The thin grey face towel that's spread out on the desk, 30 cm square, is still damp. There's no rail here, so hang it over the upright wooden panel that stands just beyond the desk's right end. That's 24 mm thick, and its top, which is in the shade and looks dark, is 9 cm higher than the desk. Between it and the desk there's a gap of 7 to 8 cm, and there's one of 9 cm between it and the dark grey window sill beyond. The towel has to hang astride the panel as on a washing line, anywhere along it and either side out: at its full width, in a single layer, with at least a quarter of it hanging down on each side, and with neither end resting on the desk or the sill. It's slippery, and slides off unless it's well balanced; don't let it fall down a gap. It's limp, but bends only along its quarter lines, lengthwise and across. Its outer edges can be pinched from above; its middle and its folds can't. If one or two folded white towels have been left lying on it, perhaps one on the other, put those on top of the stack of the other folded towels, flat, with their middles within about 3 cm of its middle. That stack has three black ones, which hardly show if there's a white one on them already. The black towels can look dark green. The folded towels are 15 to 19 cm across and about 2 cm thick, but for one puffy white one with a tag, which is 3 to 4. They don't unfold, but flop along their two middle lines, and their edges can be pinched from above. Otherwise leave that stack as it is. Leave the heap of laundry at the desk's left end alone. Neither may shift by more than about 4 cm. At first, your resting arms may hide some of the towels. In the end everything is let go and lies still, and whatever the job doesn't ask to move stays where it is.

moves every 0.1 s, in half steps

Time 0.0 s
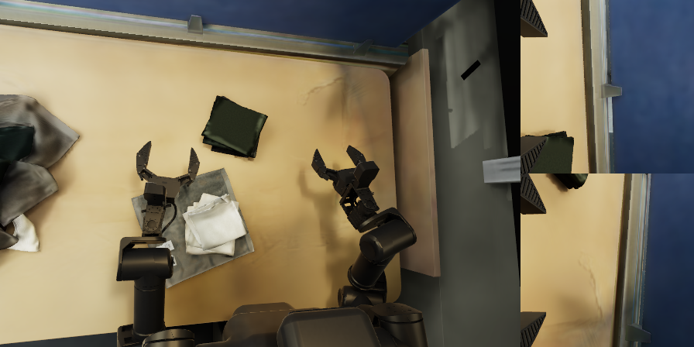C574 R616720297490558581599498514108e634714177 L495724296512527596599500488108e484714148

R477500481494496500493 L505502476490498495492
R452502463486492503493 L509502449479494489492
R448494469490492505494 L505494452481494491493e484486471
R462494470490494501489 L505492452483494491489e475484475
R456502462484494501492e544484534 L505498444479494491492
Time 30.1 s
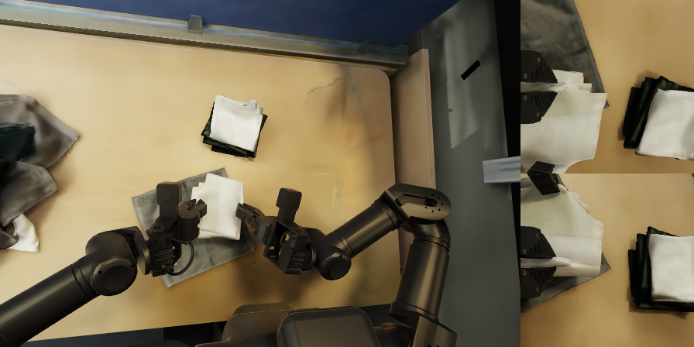C574 R545720248468588536593537494010e644657243 L514720251529591530596472493010e423648183

R518432565502508502492 L510432578504504496491
R518438567502508500492 L510436580506504496491
R518452571502508500492 L511448584506504498491
R520462573502508500492e522458493 L513458585504504498491
R524478575500510498492e516464495 L513472587502504498491
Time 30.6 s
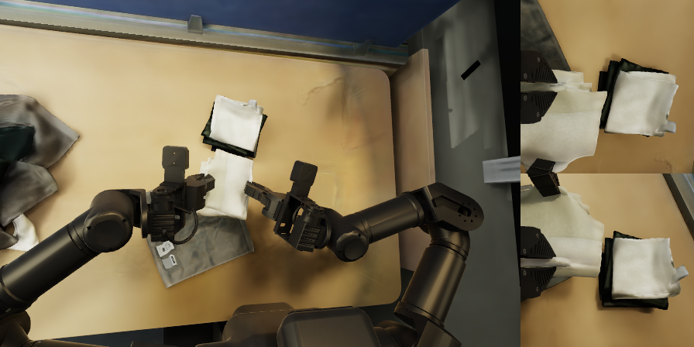C574 R548708264469587537592537489010e650647241 L518708268533590529594469487010e428656198

R522484577502510496492 L513482589504504500491
R524496577500510496492 L513492589502504500491e544542574
R524500577500510496492 L513498589502504500491e548540571
R524504577500510496492 L515498589502504500491
R522504577500510496492 L513498589502504500491
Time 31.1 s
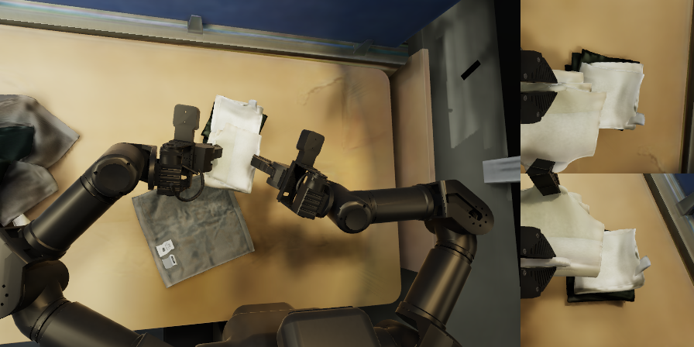C574 R553708282474588540592535483010e652644241 L523708288536589528593469481010e439664216

R524504577498510496492 L515498589500504500491
R522502575498510496492 L513500587500504502491
R522502575500510496492 L515498587502504502491
R520502575500508496492e484508509 L513498587500504500491
R522504575500508496492e482512509 L513500587500504500491
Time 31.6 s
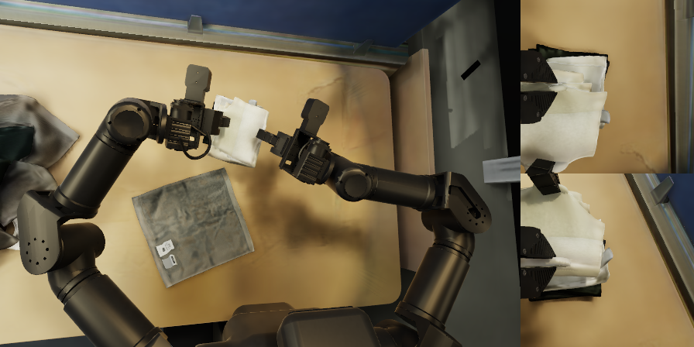C574 R558708301479589541592532477010e649643242 L528709309537589525592469475010e454663232

R522506575498510496492 L513498587500504500491
R514506543498508496492 L505496554
R507502516 L497492522
L492496506
R504502500 L494496506
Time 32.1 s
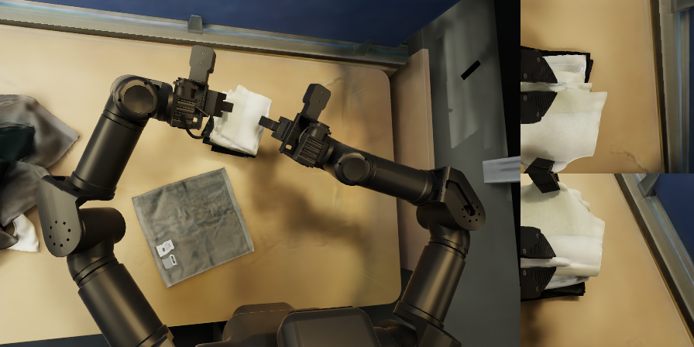C574 R559709308481589541591531474010e646644243 L530709317538589524591468473010e462660238

R506502500 L494496506
R506502500 L494496506
L496498504
L498498504
hold
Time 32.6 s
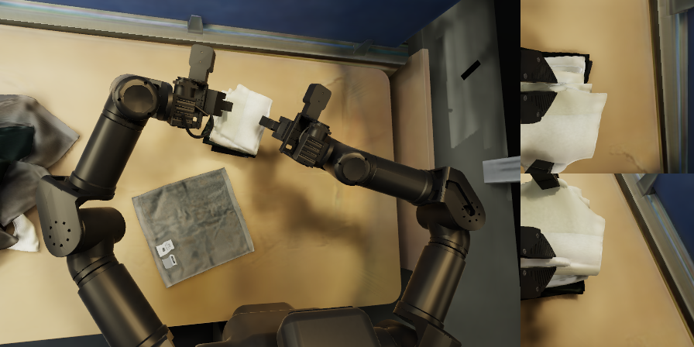C574 R560709308482589541591531473009e646644243 L529709317538589524591469473010e462660238

hold
hold
hold
R500522502 L502528504
R498542506 L502550508
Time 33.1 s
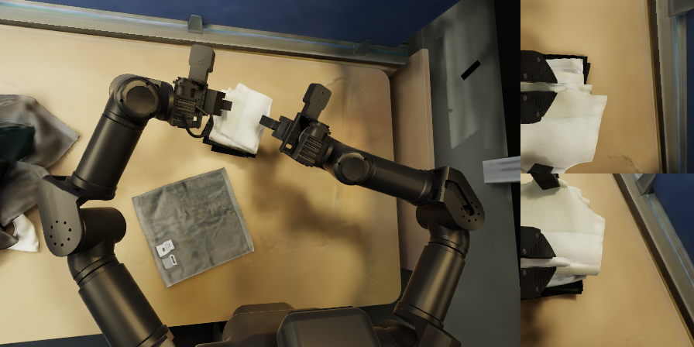C574 R560711309482589541591531473009e646644243 L529712319537589525591470473010e463660238

R498550502 L504554502
R498538502 L506538502
R500530500 L502528502
R502528498 L500524500
R502524496 L496522500
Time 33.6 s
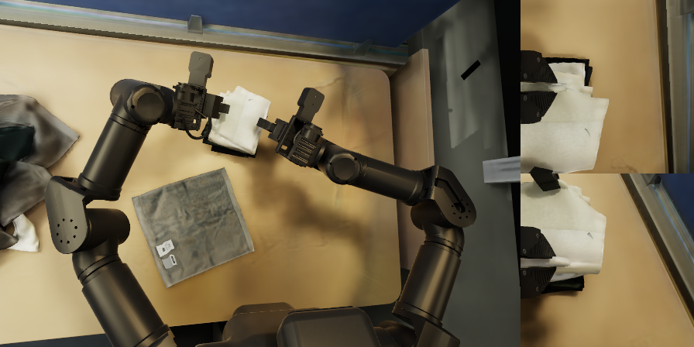C574 R561719310482589541591530473009e646648243 L529721320537590525591470473010e464664238

R502518496 L498514500e492494498
R502516496e506516496 L498512500e492492498
R502516496e506518496 L496512498
R504518496 L498514498
R504516496 L498514498
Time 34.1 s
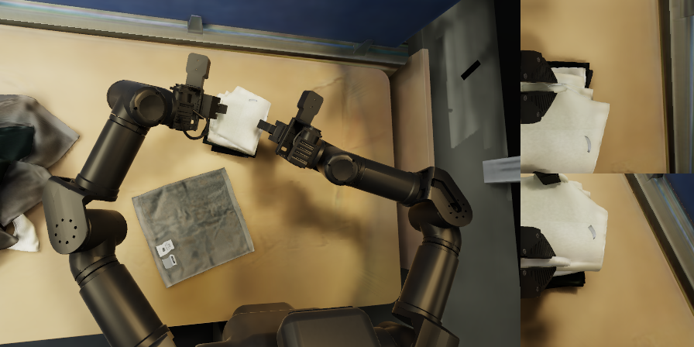C574 R562722309482589541591530473009e646650243 L528724320537589525591469474010e463663238

R502514496 L498514498
R500510496 L498508496
R498506496 L500506496
R498504496 L500504496
R498504496 L502504496
R498504496 L502502496
R498502498 L502502496
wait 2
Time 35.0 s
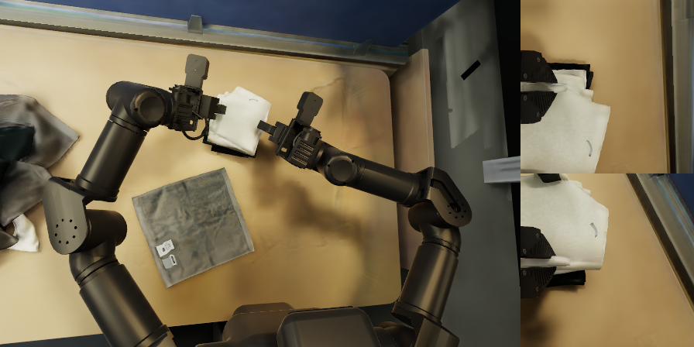C574 R562724309482589541591530473009e647651242 L528725320537589525591469474010e463664237

R500500498500498502535 L500502498500500500534
R500500498500498502535 L500502498500500500534
R504500502500500500529 L500500500500500502529
R502496504500502500512 L498498502500500502513
R502496504
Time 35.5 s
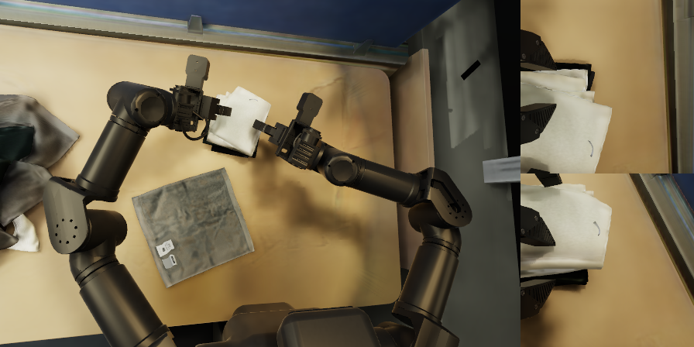C574 R562724308481590540591531474043e647651242 L528725320537590525591469474041e463664237

R500496504
R500496504
R498498502
R510454497 L488456503
R522410495 L476410507
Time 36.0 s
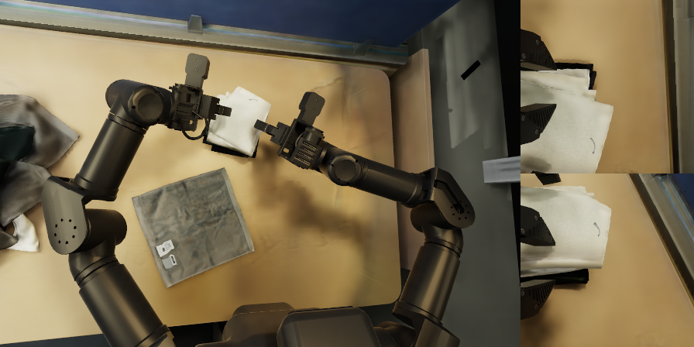C574 R563719308482590540591530473043e648650242 L527721319537590523591469473042e463662238

R518424503 L481426513
R506470504 L491470511
R502502494
R502504496
R502504498
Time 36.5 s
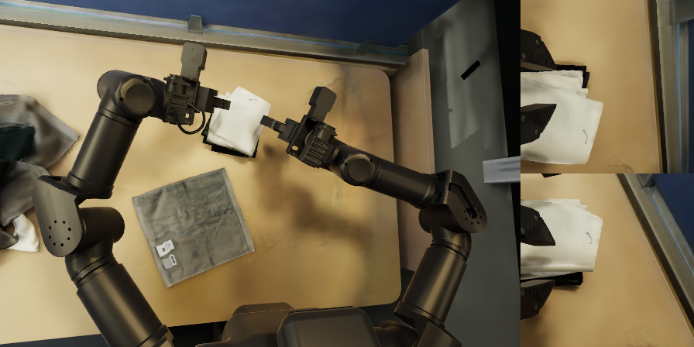C574 R565712308481589541591531474043e651646241 L525714321537590525591470474042e462659238

R502504498
hold
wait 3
R494498470504492500500 L477500485506496498500
R489498441506484500500 L454498473510494495500
R484498425506480502500 L438498463512492495500
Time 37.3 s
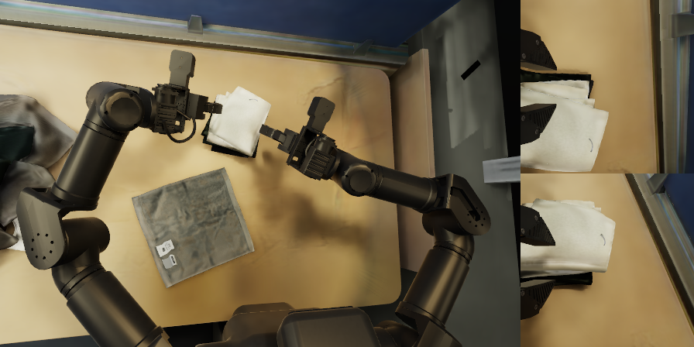C574 R564712301478588542593532481043e654647239 L518714317538588530592469476042e454661232

R489498453504488502500 L469494476508496496500
R489498453504488502500 L468496474508496496500
R487498441506484502500 L460494470512494495500
R484500425506482502500e525522481 L440496465512492497500
R489500451504488502500e515522487 L468496474508498498500
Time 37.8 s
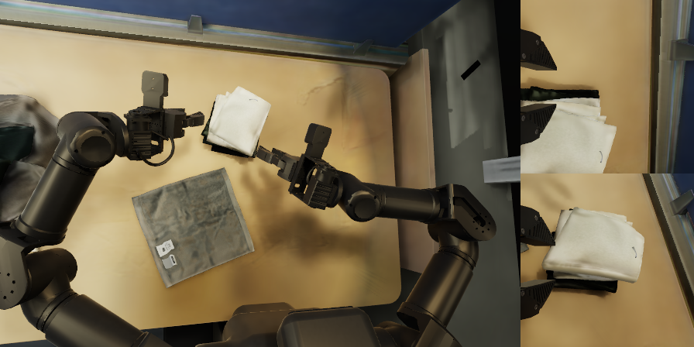C574 R561712286472586543594533494043e659649235 L507714310538584538592468478042e439664217

R487504451504488502500 L467496476508496496500
R487504443506484502500 L456494468512494493500
R484510425506480502500 L438498463512492497500
R484518429506482502500 L444498459512492497500
R484526429504482502500 L446498459514492495500
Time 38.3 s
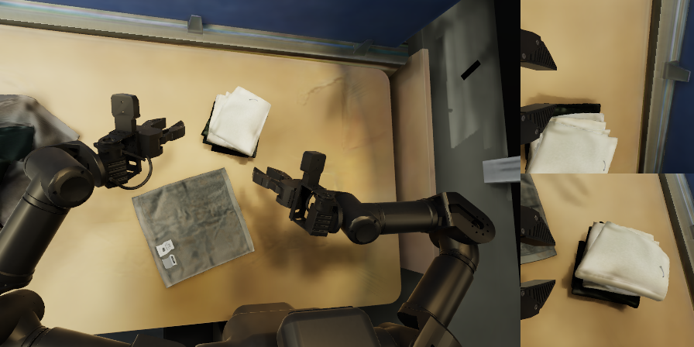C574 R557714271465583543594534509043e663653232 L494713302539578549592466481042e429659199

R486530431504482502500e509536483 L444500459512494495500
R486536435504484502500e509542481 L446502459510494495500
R486544435504486502500 L446500461512492497500
R489544439502486500500 L450506459510494497500
R491532454500490500500 L470510468
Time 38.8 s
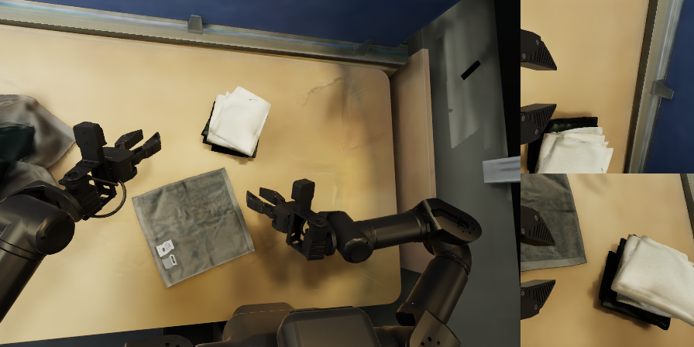C574 R554723256459581542591534522043e664661228 L480712294539571559592464483042e422643180

R492524466502492500500 L473508475504496498500
R492524468502492502500 L477502479506496498500
R492524466500492502500 L475506477504496500500
R495520474500494500500 L483504483
R495514480502494500500 L485502487502498498500
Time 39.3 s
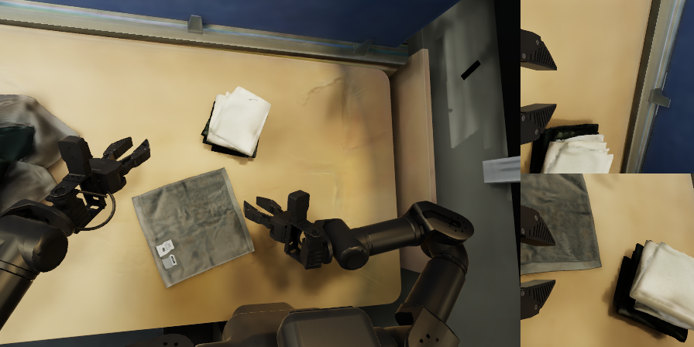C574 R553728250457580541590534528043e665664226 L474713290538568563592463485042e423636174

R493512482 L487500489
R493510484 L489502489504500498500
R493510486500496502500 L491500490
R495508486e503514490 L491502490502498500500
R497510486502496500500 L492500492
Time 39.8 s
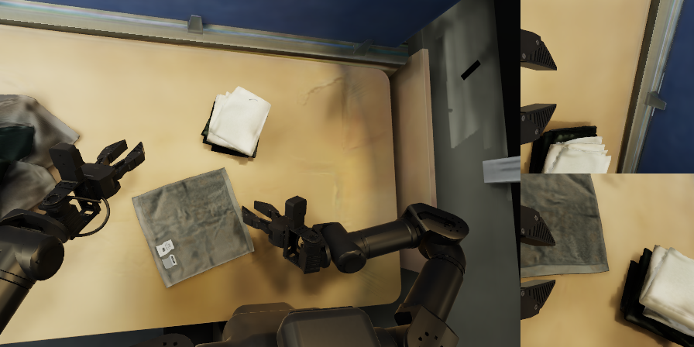C574 R552731247455580540589534531043e664667225 L471713288537566565592463485042e423633171

R498506492 L496500494
hold
hold
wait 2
R490528497502498494500
R484554493505498486500
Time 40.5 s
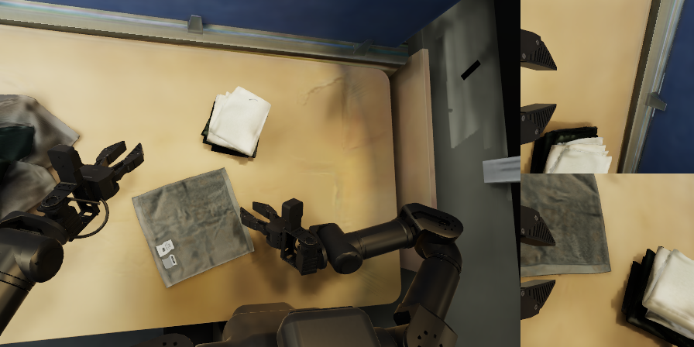C574 R551735246457580542589531533043e662669226 L471713287537566565592463485042e423633171

R483558489503500486500
R485550489501500490500
R490542495502500492500
R492538496502500494500
R494530498502500494500
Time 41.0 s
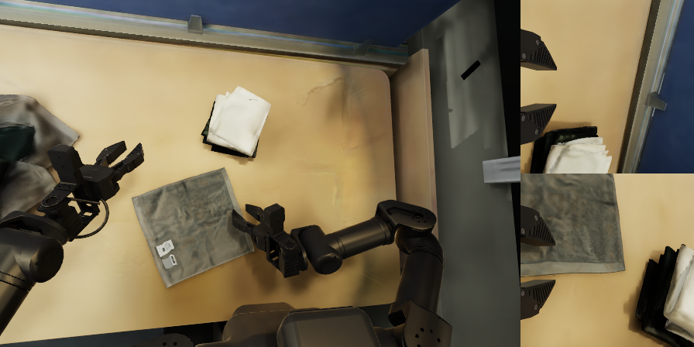C574 R548745244464583543592522533043e654677229 L471713287537566565592463485042e423633171

R496524498
R496518500e494516492
R500516500e499514490
R500516502
R502516504
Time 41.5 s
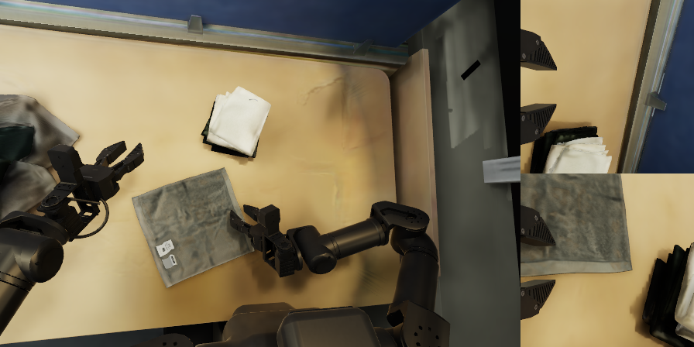C574 R548750244465583543592521534043e652680228 L471713287537566565592463485042e423633171

R502516502
R500510500
R500504502500500500460
R500502502500500500460
R500502502500500500467
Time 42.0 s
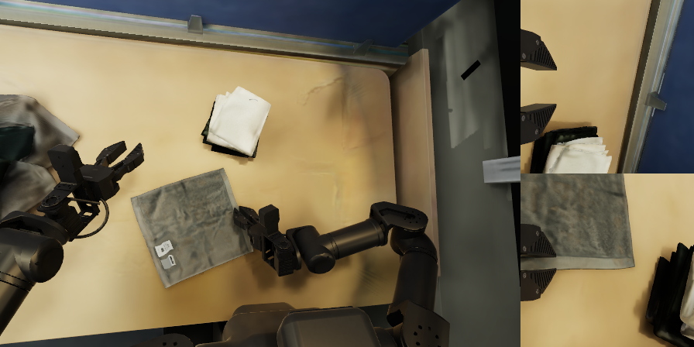C574 R548751244465583543592521534011e652680227 L471713287537566565592463485042e423633171

R500500502502500500487
R500502502500500500492
R500502500500502500492
R500500500500502500492
R500500500
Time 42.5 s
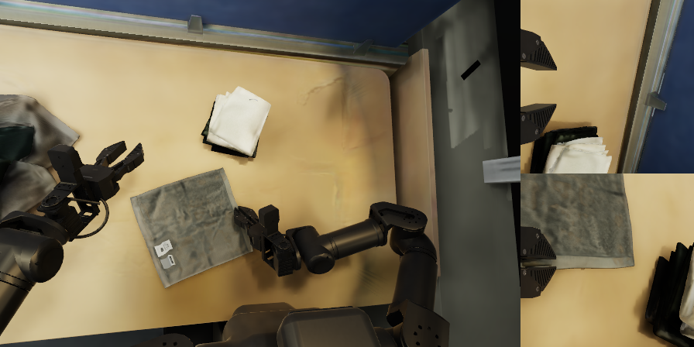C574 R548751244465583544592521533009e652680227 L471713287537566565592463485042e423633171

hold
hold
hold
R520480497500504500492
R538460494500508500492
R548450495500510500492
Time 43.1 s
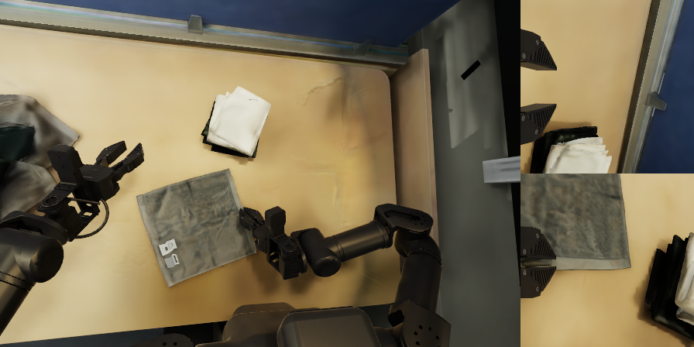C574 R553747243467583545593521530009e656679225 L471713287537566565592463485042e423633171

R548450497500512500492
R558460499502514502492
R566468498502514502492
R580482496500516500492
R582486495498516500492
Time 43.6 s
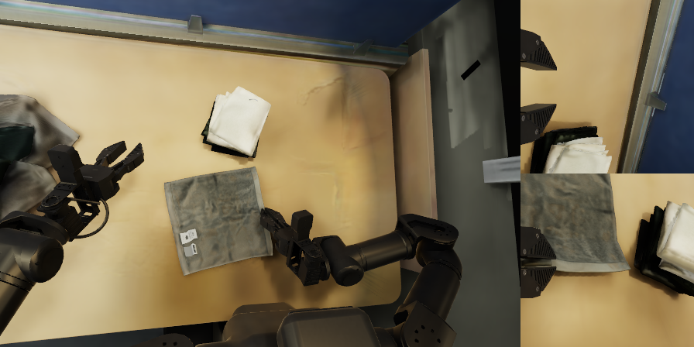C574 R569740243473583549596521518009e669672217 L471713287537566565592463485042e423633171

R586490495498516500492
R586488497500518500492e564468422
R588490497500516498492e559460417
R588488499500514498492
R594486505502512496492
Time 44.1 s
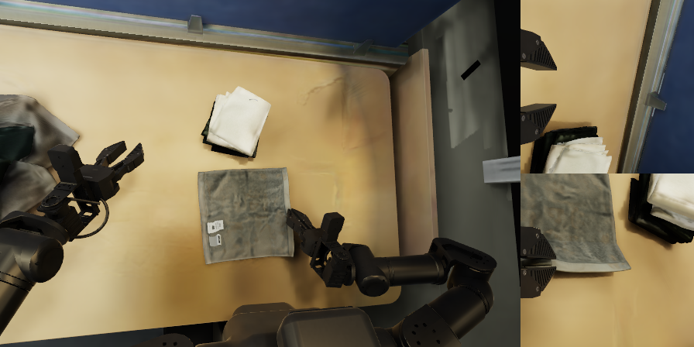C574 R591737242480583552598520506009e683661198 L471713287537566565592463485042e423633171

R597486509502510496492
R601486510500506494492
R605484514502506492492
R607480522503504490492
R607482520501502490492
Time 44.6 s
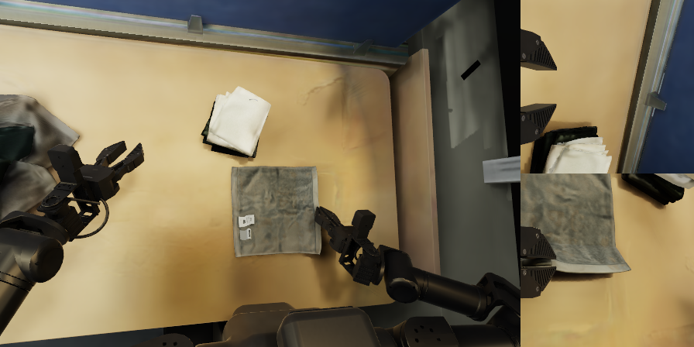C574 R615735244487585551599514502009e690642175 L471713287537566565592463485042e423633171

R612480524503504488492
R612478524503504488492
R607476522503502490492e485434441
R607472522503502490492e481436449
R605474514501502490492
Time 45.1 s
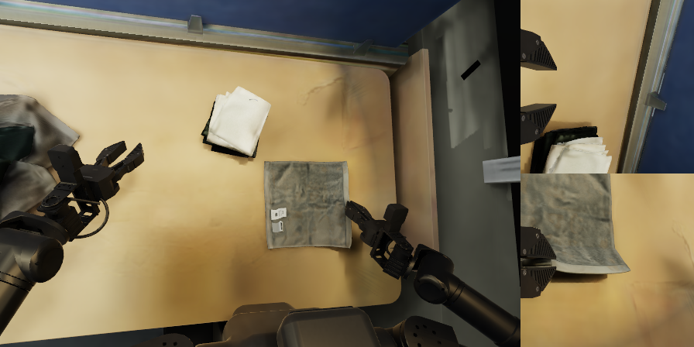C574 R641731248494585553600506502009e687627159 L471713287537566565592463485042e423633171

R603470516502502492492
R601466518502504492492
R599464520502504492492
R595462519502502492492
R597460519502502492492
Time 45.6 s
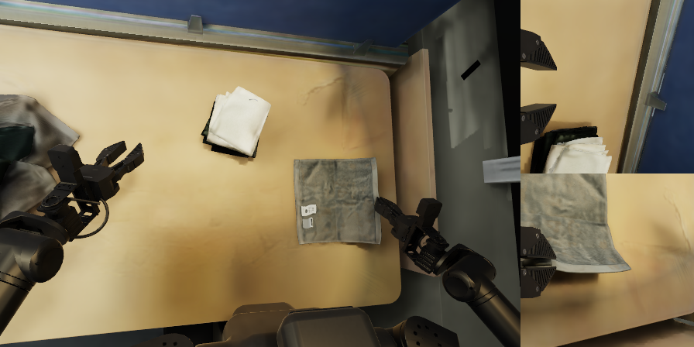C574 R664723252499585552600501501009e683619150 L471713287537566565592463485042e423633171

R595458517502502494492
R595458517504502494492
R597460517504502492492
R595460517502502492492e492480502
R593460517502502494492e494480506
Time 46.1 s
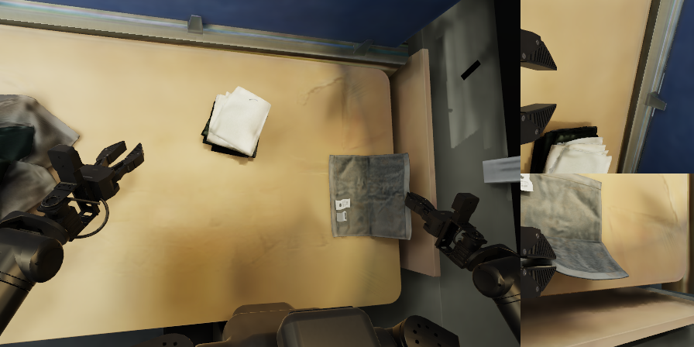C574 R687714255503585553600496500009e681615148 L471713287537566565592463485042e423633171

R595462513500502492492
R593464511500502492492
R589462513502502494492
R583464513
R581464511500502494492
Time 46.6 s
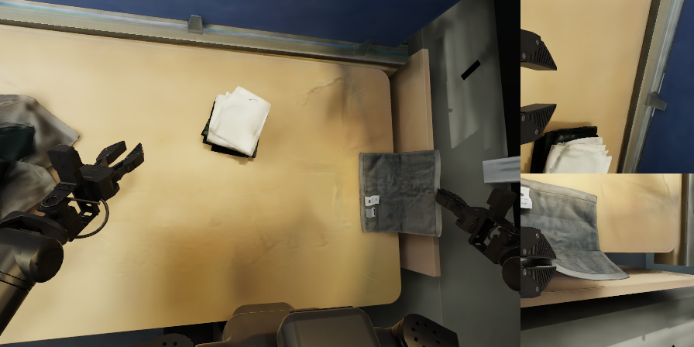C574 R709706258508585553600492498009e681613151 L471713287537566565592463485042e423633171

R579464510500502494492
R573464510
R573466508502500496492
R570466506
R564468504500500496492
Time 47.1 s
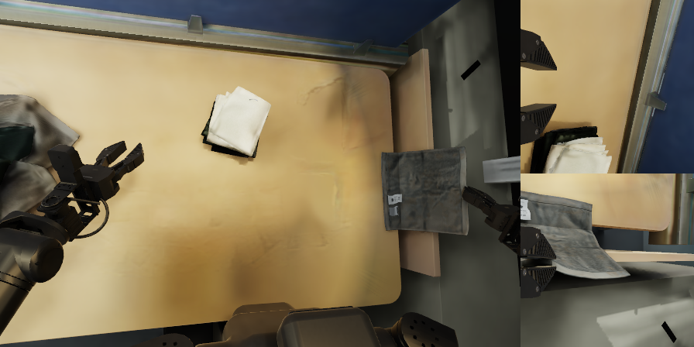C574 R727697259511584553599489498009e682612155 L471713287537566565592463485042e423633171

R564466504
R560466505500500496492
R562466503
R558468503502500496492
R560468503
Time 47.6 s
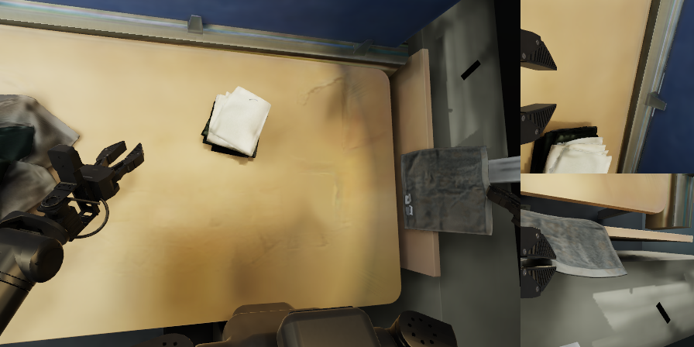C574 R742690259513584553599486498009e683612160 L471713287537566565592463485042e423633171

R560468503
R562466505500500496492
R536480504
R510492503
hold
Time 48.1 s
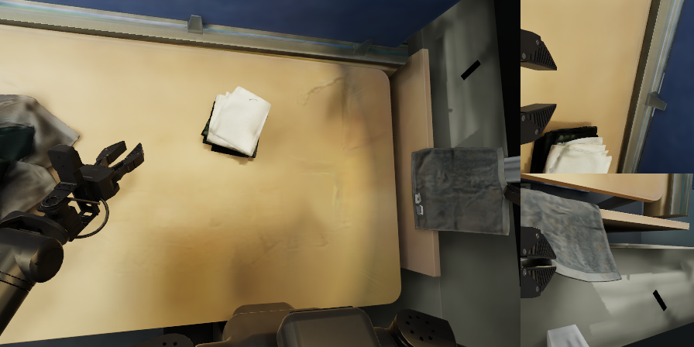C574 R752685259515584552599484498009e684613164 L471713287537566565592463485042e423633171

hold
hold
hold
hold
R474518501500498502492
